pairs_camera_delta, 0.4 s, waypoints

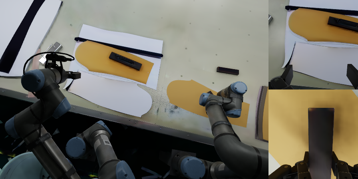R 568 80 1250, -1 30 96, -86 49 -16, 37. L -331 -87 913, 7 -19 98, 99 12 -5, 88. Camera 1261, 0 -29 -96

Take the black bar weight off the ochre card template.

R: position x=+8 y=-87 z=-2 rotation rx=+0.6 ry=-5.6 rz=-18.9 grip=-37
